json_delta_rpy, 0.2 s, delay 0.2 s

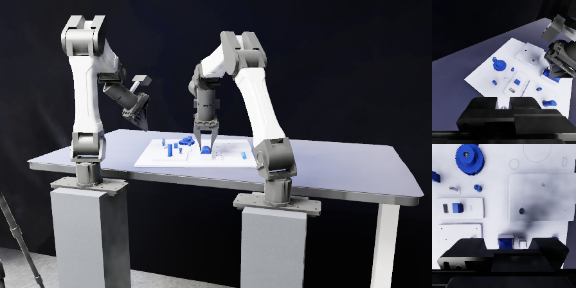R 338 27 40, 22 8 -97, 26 -96 -2, 28. L 371 262 86, 57 -51 -65, -63 -77 5, 1. Camera -881 -338 343, 94 25 -22, 26 -97 0

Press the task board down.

{"right": {"position": {"x": -0.1, "y": -0.4, "z": 14.2}, "rotation": {"roll": 0.1, "pitch": 0.1, "yaw": 0.2}, "grip": 0.68}, "left": {"position": {"x": 6.8, "y": -2.7, "z": -13.0}, "rotation": {"roll": 0.0, "pitch": -0.6, "yaw": 0.5}}}
